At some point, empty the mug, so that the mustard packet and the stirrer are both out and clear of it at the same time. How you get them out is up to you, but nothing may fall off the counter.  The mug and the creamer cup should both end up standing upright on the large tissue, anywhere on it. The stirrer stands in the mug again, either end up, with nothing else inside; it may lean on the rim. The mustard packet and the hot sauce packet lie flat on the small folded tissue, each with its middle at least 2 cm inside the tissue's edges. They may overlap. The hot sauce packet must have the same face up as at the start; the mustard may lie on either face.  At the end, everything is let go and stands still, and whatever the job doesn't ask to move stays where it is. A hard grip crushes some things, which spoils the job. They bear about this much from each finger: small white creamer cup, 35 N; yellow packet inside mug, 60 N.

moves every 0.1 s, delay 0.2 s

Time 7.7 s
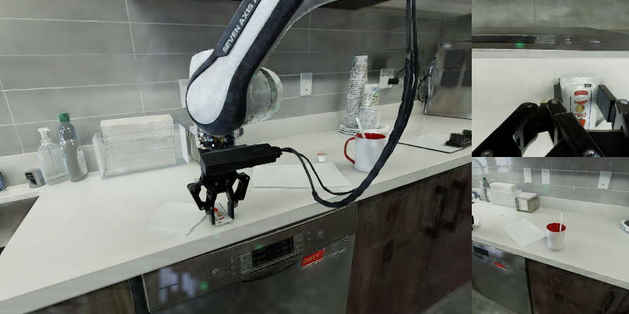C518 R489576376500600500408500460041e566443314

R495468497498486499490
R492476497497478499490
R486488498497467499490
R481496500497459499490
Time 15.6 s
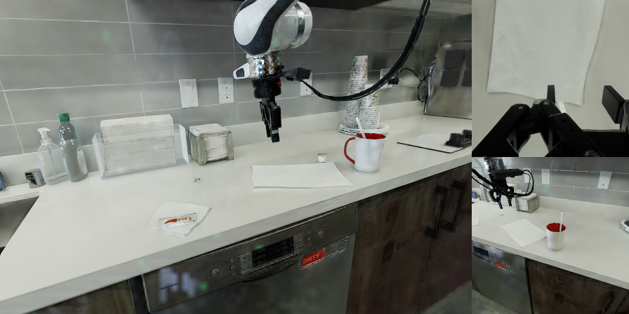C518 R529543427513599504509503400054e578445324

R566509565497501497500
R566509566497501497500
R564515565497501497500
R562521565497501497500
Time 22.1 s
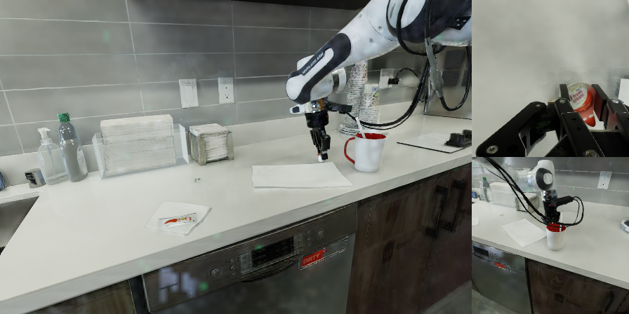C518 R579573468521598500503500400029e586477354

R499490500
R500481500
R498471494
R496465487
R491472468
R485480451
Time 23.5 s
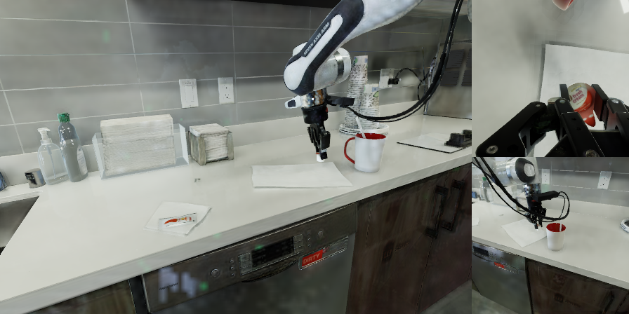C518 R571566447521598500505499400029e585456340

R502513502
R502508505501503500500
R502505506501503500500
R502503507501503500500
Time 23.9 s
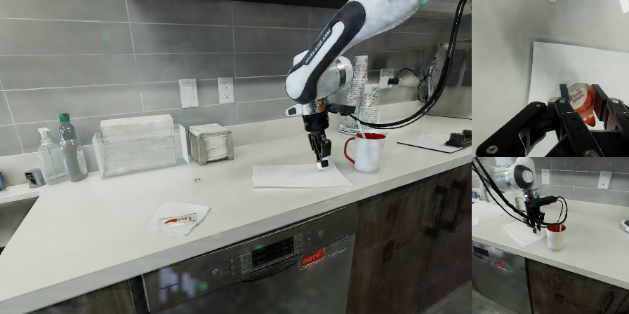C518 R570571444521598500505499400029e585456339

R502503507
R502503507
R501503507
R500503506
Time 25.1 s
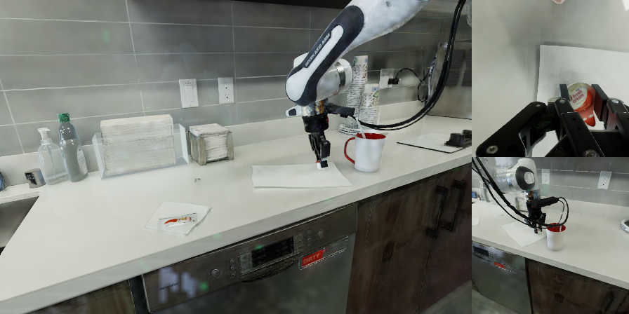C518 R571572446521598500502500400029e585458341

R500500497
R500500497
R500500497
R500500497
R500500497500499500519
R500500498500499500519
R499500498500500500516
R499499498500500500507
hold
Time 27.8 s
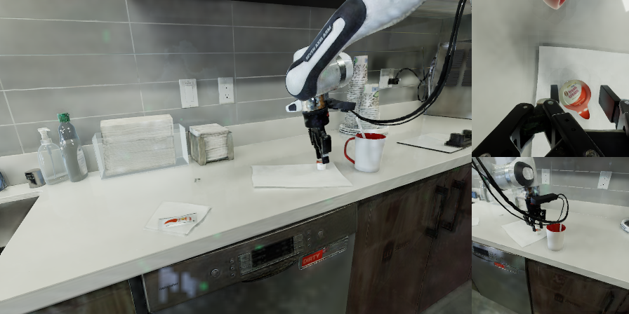C518 R571566446521598501501501400047e586455338

R544436488505531525500
R553437484506536528500
R556441490509539530500
R555444497511541530500
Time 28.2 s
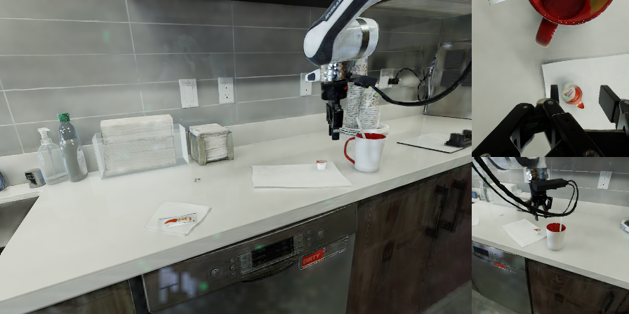C518 R581546445505600503477504403047e592446329

R548459511513538526500
R541472522513534523500
R528487527512527517500
R519496529510521513500
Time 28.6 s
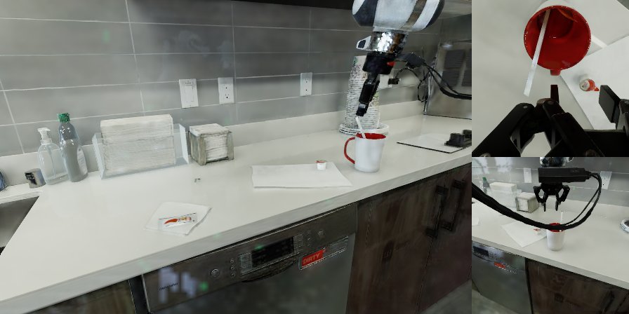C518 R599530444481597516441502420047e599439318

R509500523507513509500
R503501517504507506500
R502501514503504504500
R502501513503503503500
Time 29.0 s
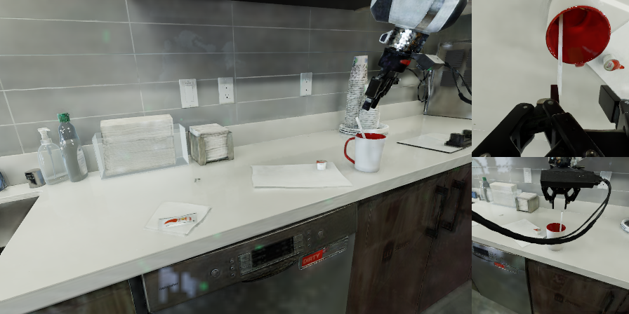C518 R605527449475593528426500433047e601438316

R502501512503502502500
R502501512503502502500
R502502510
R502501508
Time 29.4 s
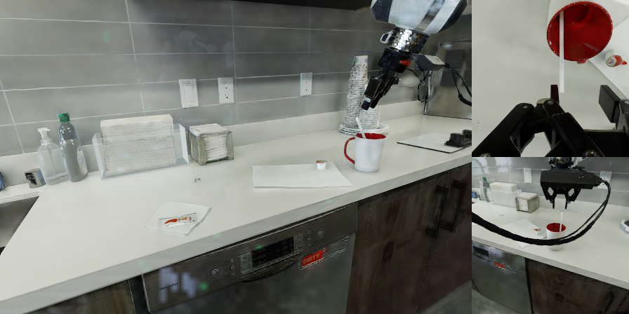C518 R605527450474592529425500434047e601438317

R501500505
R500498504
R499497503
R499498501
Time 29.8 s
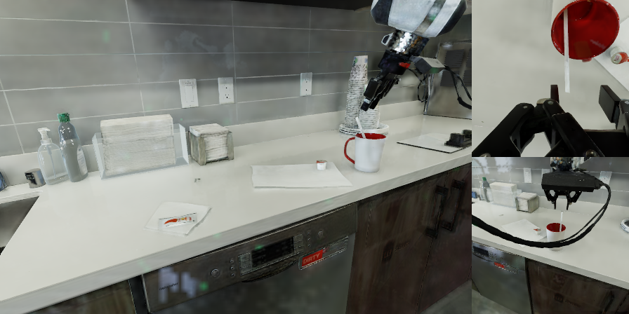C518 R606528452474591531423499436047e601439318

hold
hold
hold
hold
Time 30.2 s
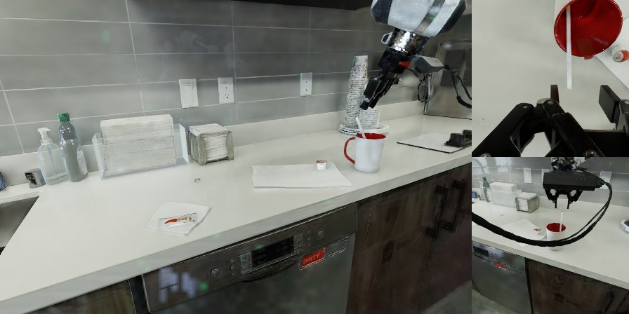C518 R606527453474591532424500435047e601439318

hold
hold
hold
R499509501
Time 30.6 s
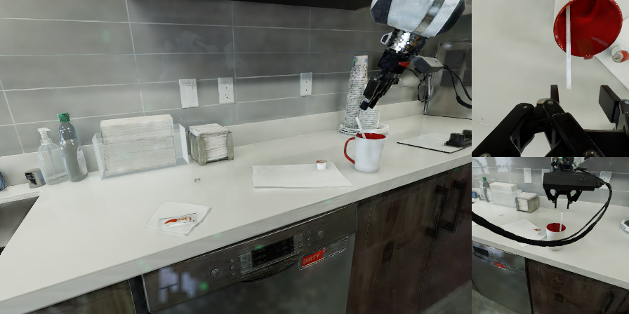C518 R605527453473591531424500435047e601439319

R499518504501500502500
R495531509
R493541513
R492540513
R491535512
R493520509
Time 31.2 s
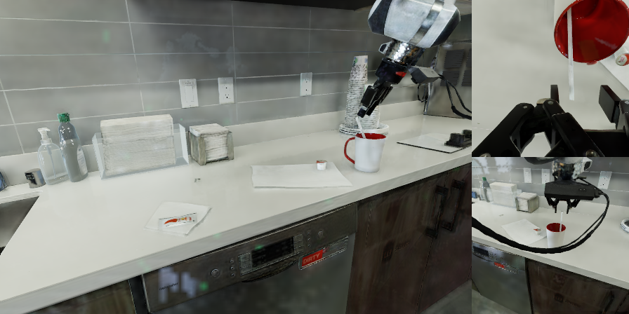C518 R604535454471591531424499435047e602441322

R496508506
R498499505
R499496504
R499496504
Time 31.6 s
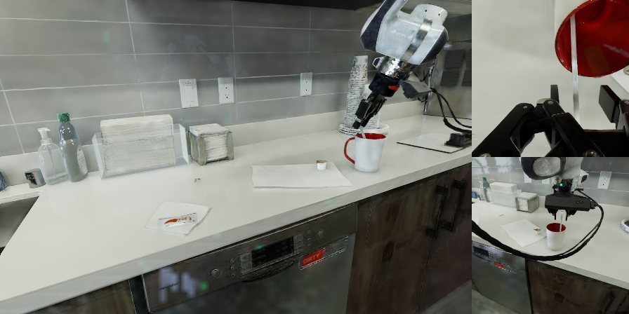C518 R602543456472591530424498435047e602444326

R499497503
R499498502
hold
hold
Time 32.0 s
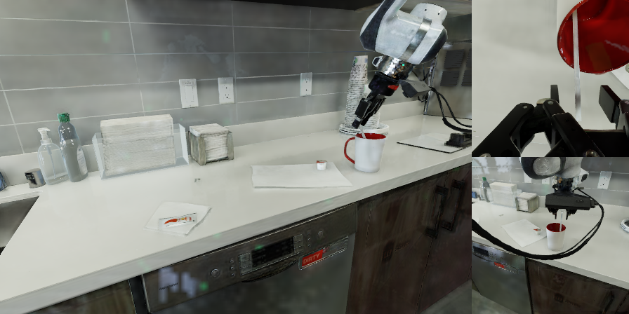C518 R602542457472591532424499435047e601444326

R502500499
R502500498
R501500498
hold
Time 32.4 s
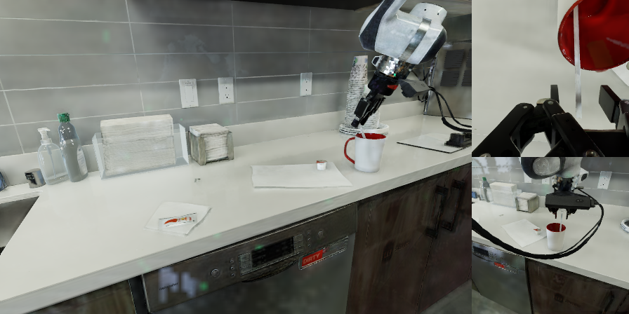C518 R602542458472590532424500435047e602444326

R499501498
R499501498
hold
hold
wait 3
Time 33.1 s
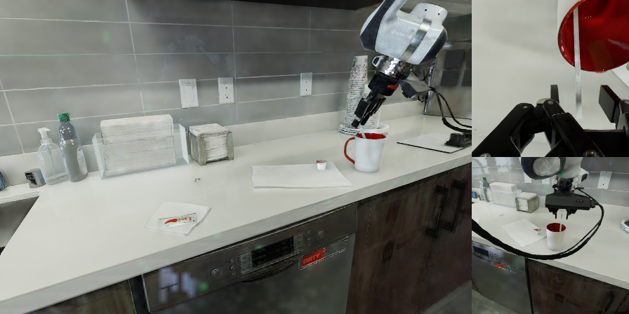C518 R602542457472590532424499435047e602444326

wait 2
R500499500500500500460
R500498499500500500460
R500498499500500500460
R500499499500500500466
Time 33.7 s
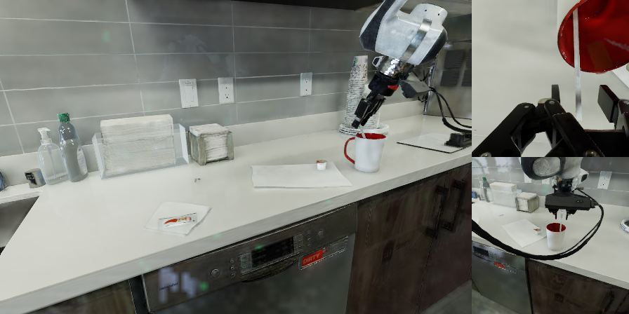C518 R602542457472590532424499435040e602444326

R500499499500500500476
R500500499500500500486
R500500500500500500494
R500500500500500500494
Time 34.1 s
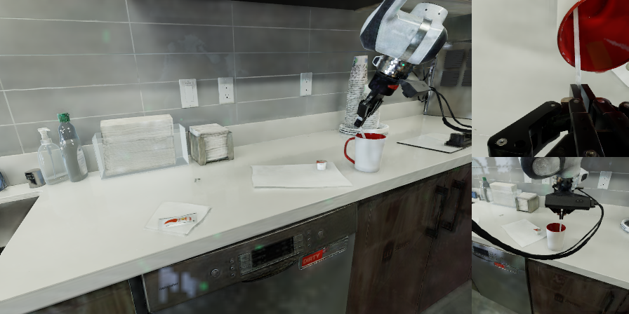C518 R602542457472590532424500435007e602444326

R498489503500500500494
R496478505
R492455511
R487437515
R484427517
R485425517497501499494
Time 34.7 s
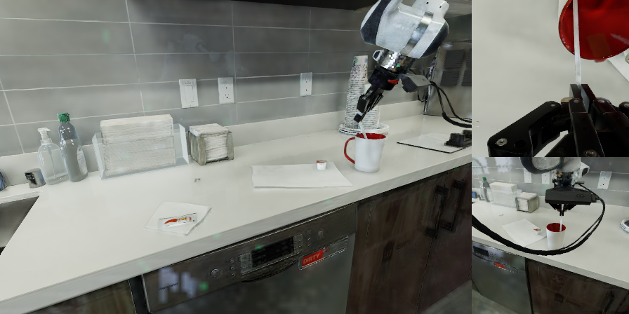C518 R601535459471590534424501435007e601443324

R489440515495499496494
R492455513493497494494
R495478511488491488494
R497493510484486484494
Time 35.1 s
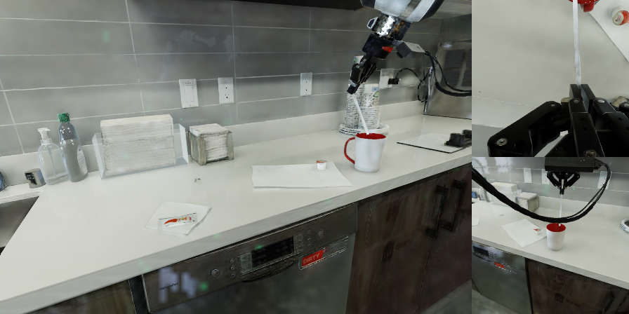C518 R596513462470589534426501433007e600442322

R497520513482480476494
R496540516482476470494
R495566519483472464494
R494583519485469460494
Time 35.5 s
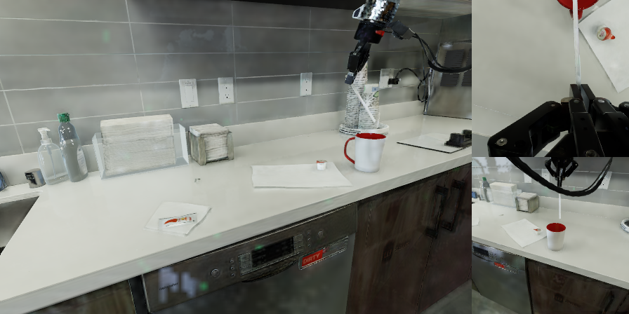C518 R593509460480596518438501422006e598446328

R495593518487468458494
R496595516488468458494
R497590514489469459494
R498584516491469460494
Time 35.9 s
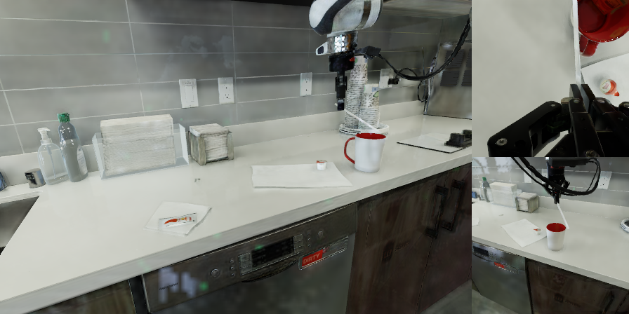C518 R589532462514599501467506406006e591458341

R501571517494474467494
R502560517496479474494
R505546515499486482494
R508534515500491487494
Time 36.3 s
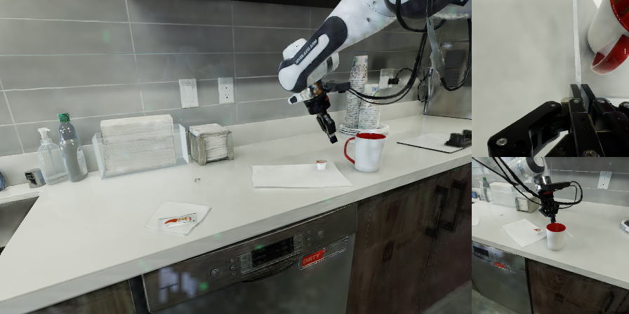C518 R585559462547588500498501400006e580470349

R508526513501494491494
R507523512502496493494
R505514512502497494494
R504508511502498495494
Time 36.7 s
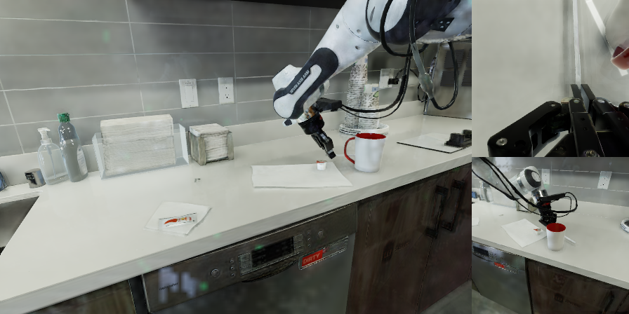C518 R586571463555584502506498400006e576476351

R503502511503499495494
R503499512503499496494
R502499512503499496494
R502499511503499496494
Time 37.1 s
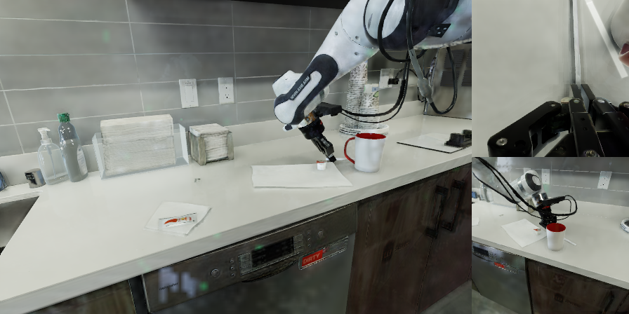C518 R586574463555583502507498400006e576478352

R502500510502499496494
R501502507502499497494
R500502504
R500501502
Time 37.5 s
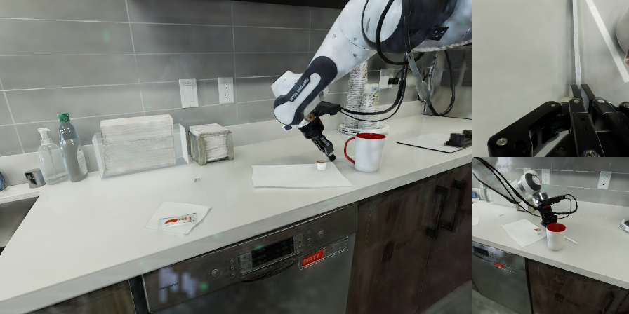C518 R587574465557582504509499400006e575479352

hold
hold
R501499499
R501499498
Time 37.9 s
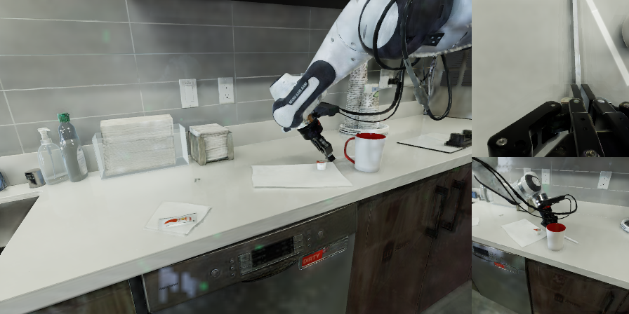C518 R587574466559581505509500400006e575481353

R500500498
R500500498
R500500498
R500500498
R500500498
R500500498499500500524
R500500498499500500524
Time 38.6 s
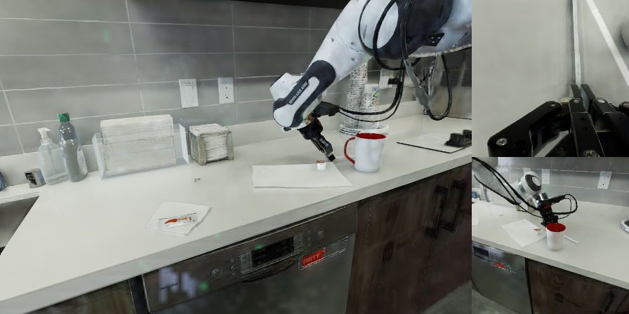C518 R587574466559581505509500400006e575481353

R500500498499500500523
R500500498499500500513
R500500498
R500500498
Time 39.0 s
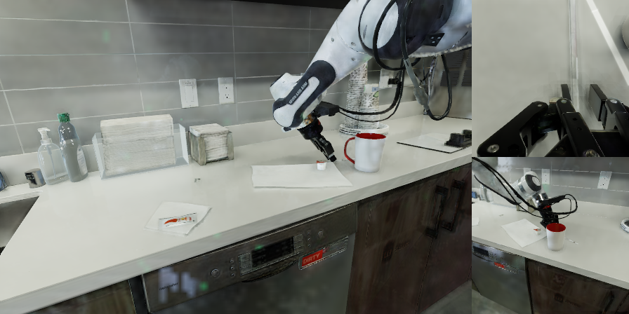C518 R587574466559581505509500400028e575481353

R500500498
R500500498
R500500498
R500500498
hold
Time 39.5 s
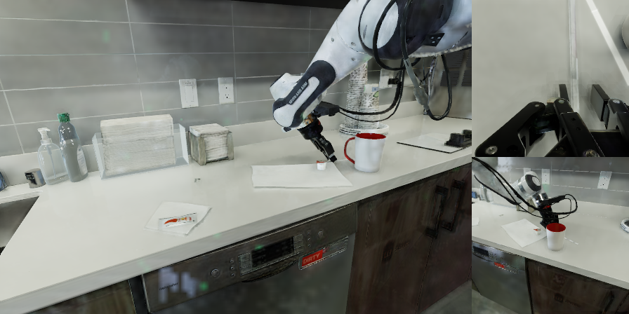C518 R587574466559581505509500400030e575481353

hold
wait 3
R498489500500500500506
R497479499500500500506
R494457498500502501505
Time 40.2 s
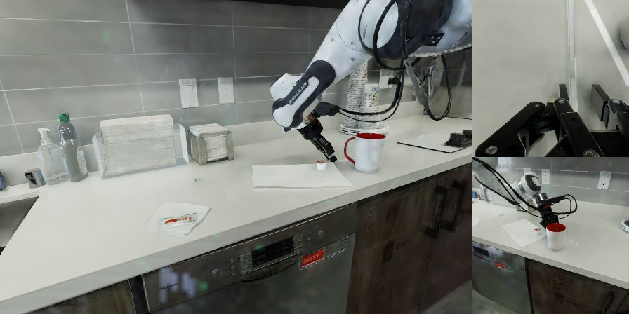C518 R587574466559581505509500400031e575480353

R492439497500503501500
R493426494500507501500
R494422491500510501500
R496435488500514502500
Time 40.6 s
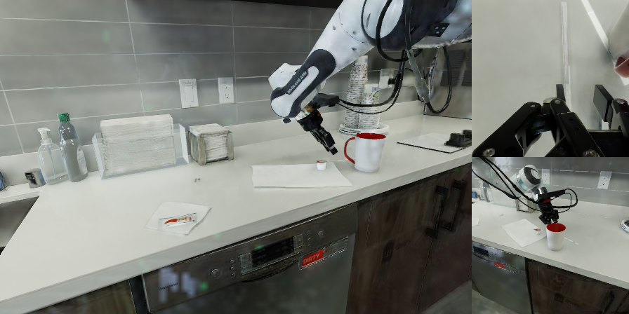C518 R586563465560580503506500400036e575477351

R498450487500517503500
R500475486500521503500
R502494485501525503500
R504518487502527502500
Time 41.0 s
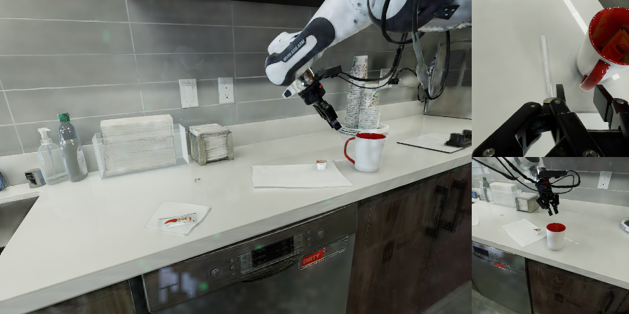C518 R587542460559580495493498400036e575473349

R505536489503527502500
R505541495503520501500
R504538498503514501500
R500524502503509501500
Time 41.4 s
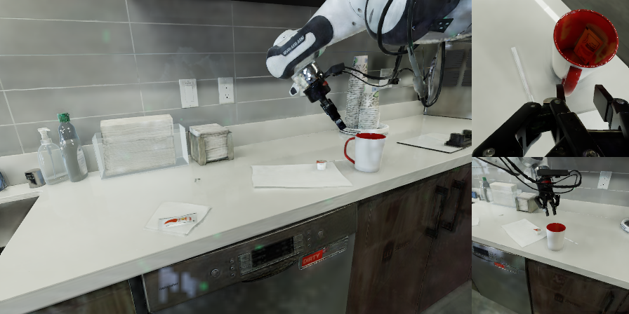C518 R589544454555581480470497405036e576477351

R497512504504505501500
R495505506504504501500
R494503507504503501500
R494503507504502502500
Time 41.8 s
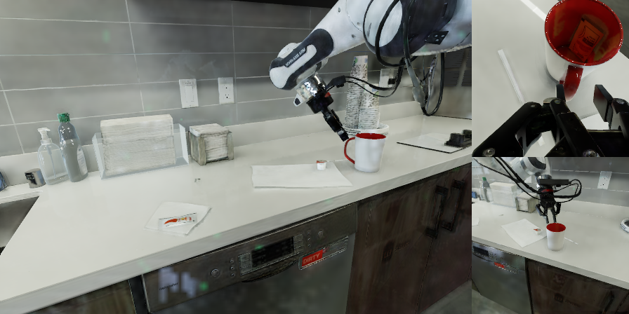C518 R591551452554580476463497407036e577480353

R494503507503502502500
R496502507503502501500
R497502506
R498502505
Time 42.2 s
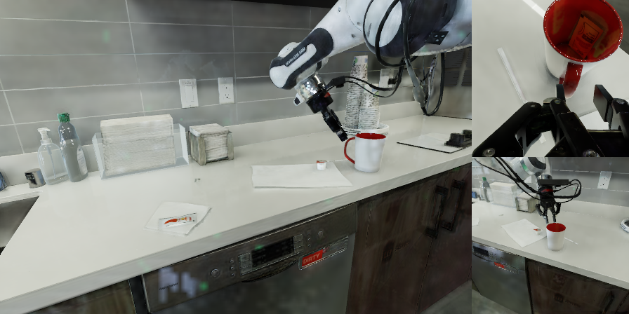C518 R590552453553582476461498408036e577480353

R498503503
R499503502
R501501500
R501500500
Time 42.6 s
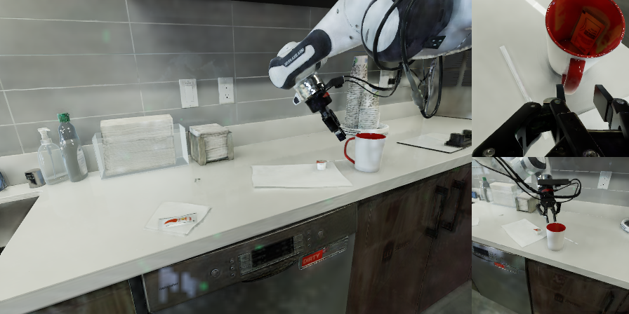C518 R590552454553582477460500408036e577481354

R502499499
R501498499
hold
hold
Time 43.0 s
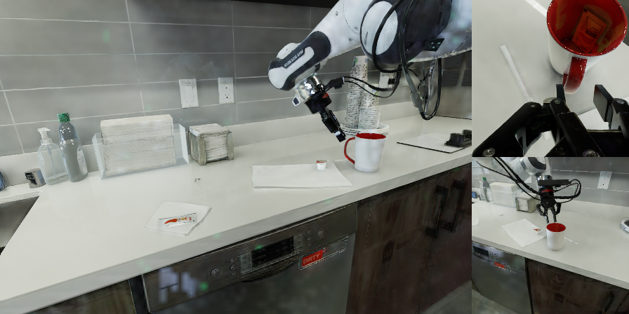C518 R590552454553582477460500408036e576482354

R506508497
R511517496500501500500
R518533492
R523545488
R522544486
R519536485
R511519487
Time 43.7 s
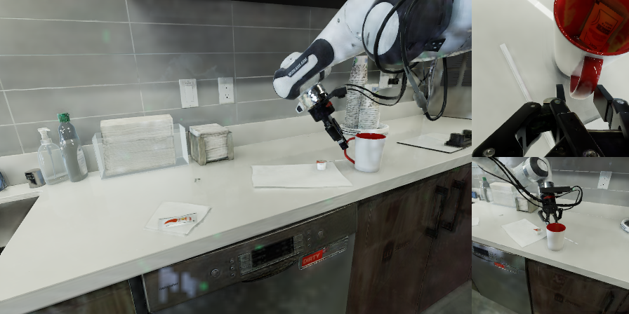C518 R594562454553582478460501408036e578482354

R505506489
R501498491
R500495492
R500495492
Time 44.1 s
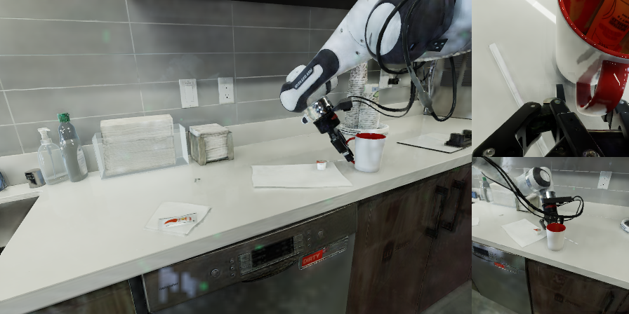C518 R598570453553582477459500409036e579482354

R500496492
R500498492
R500500493
R500501495
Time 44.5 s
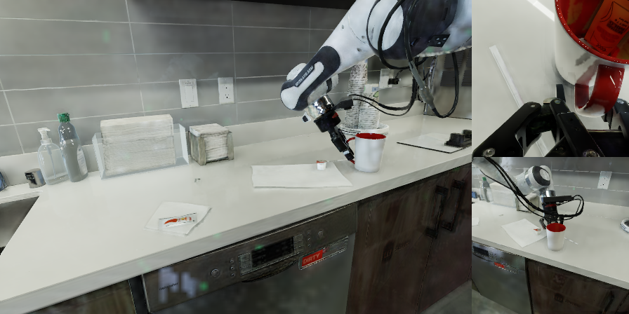C518 R598568452552582477459501409036e579480354

R501502498
R502501500
R502501502
R502500502
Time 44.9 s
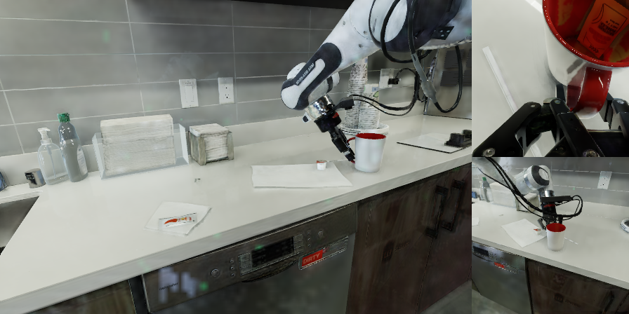C518 R597568450552582476459500409036e579478353

R501499502
R501500502
R501500502
R501500502
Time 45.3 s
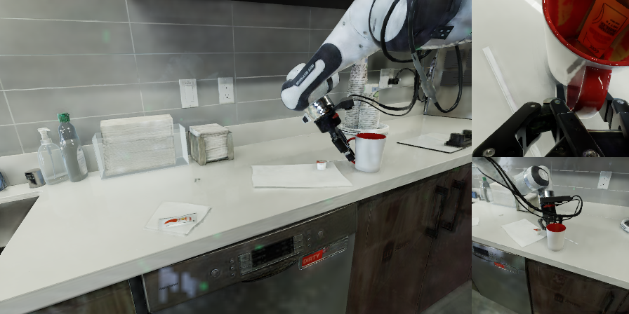C518 R597568450553582477460500409036e579478353

R501500502
R501500502
R500500502500501500464
R500500502500501500464
R500500502500501500466
R500500501499500500477
R500501500499500500487
